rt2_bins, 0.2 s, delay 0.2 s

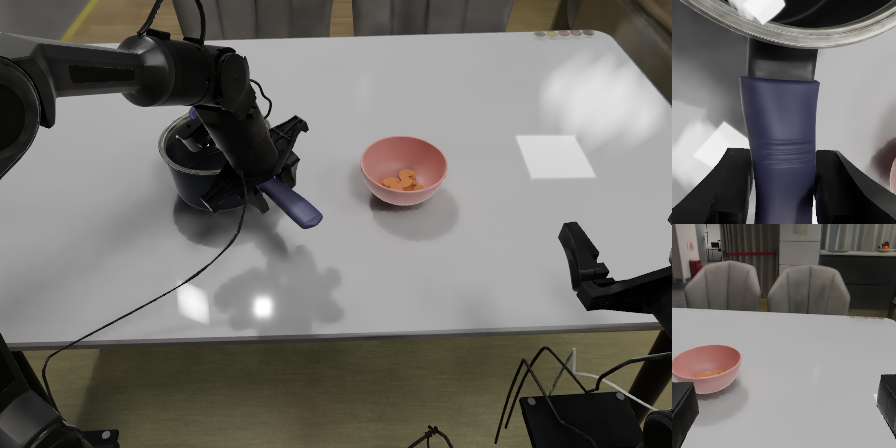R 176 -257 186, 99 16 -6, 16 -99 4, 93. L 345 111 81, 24 -16 -96, 64 -72 28, 28. Camera -148 16 548, 68 2 -73, 0 -100 -2

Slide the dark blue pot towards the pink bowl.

0 128 128 128 128 128 128 0 111 128 128 128 128 112 215
